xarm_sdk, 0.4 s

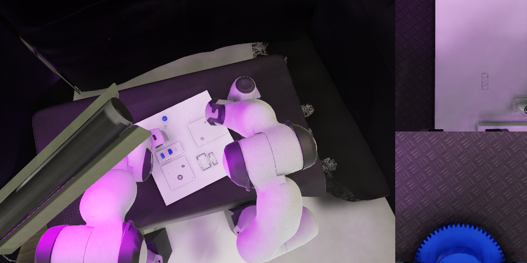R 492 -337 24, 0 1 -100, 13 -99 -1, 50. L 427 78 79, 1 -1 -100, 13 -99 1, 28. Camera 194 -61 1257, 20 -7 -98, -32 -95 0
right.set_servo_cartesian([492.5, -337.4, 23.7, -179.7, -0.3, 7.5])
right.set_gripper_position(548)
left.set_servo_cartesian([426.9, 78.0, 79.0, 179.3, -0.5, 7.6])
left.set_gripper_position(307)

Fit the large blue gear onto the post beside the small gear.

right.set_servo_cartesian([492.5, -337.4, 23.8, -179.8, -0.3, 7.4])
right.set_gripper_position(561)
left.set_servo_cartesian([433.0, 144.6, 86.1, 179.9, 0.1, 7.3])
left.set_gripper_position(310)
